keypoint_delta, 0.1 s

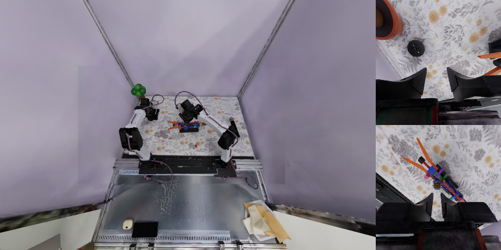R -16 775 485, -39 85 35, 66 0 75, 24. L -311 842 565, 12 87 48, 95 4 -32, 58. Camera 972, 0 87 50, 100 0 0

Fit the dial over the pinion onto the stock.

R500500500503500503497500497 L471508525476506514473478522
